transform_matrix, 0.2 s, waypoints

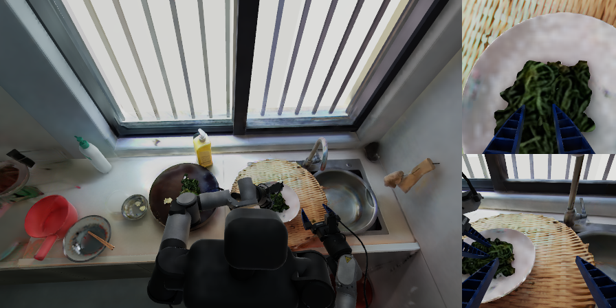R 313 -355 149, 93 24 -28, 25 -97 -1, 102. L 402 -174 43, 25 -50 -83, -89 -45 0, 35. Camera -99 30 1244, 55 1 -84, 2 -100 1
right matrix: 0.275 0.251 0.928 0.313 0.060 -0.968 0.244 -0.355 0.960 -0.011 -0.281 0.149; gripper: 0.102
left matrix: 0.375 -0.893 0.250 0.402 -0.741 -0.451 -0.498 -0.174 0.557 0.002 -0.830 0.043; gripper: 0.035

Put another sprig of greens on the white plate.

right matrix: 0.275 0.253 0.928 0.313 0.062 -0.968 0.245 -0.355 0.959 -0.010 -0.282 0.149
left matrix: 0.335 -0.914 0.228 0.401 -0.764 -0.405 -0.502 -0.169 0.552 -0.006 -0.834 0.058; gripper: 0.047
